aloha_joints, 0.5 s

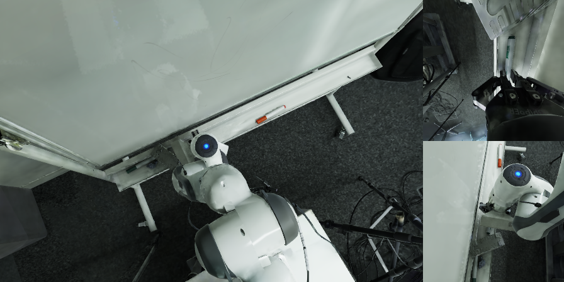R joints -4 39 0 -125 8 177 81, 584 -51 25, 21 -1 -98, 98 -6 21, 19. Camera 340 20 1307, 18 -9 -98, -47 -88 -1
[-0.070, 0.689, 0.002, -2.189, 0.141, 3.086, 1.414, 0.22]

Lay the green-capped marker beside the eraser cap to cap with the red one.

[-0.103, 0.637, 0.007, -2.218, 0.132, 3.065, 1.394, 0.00]
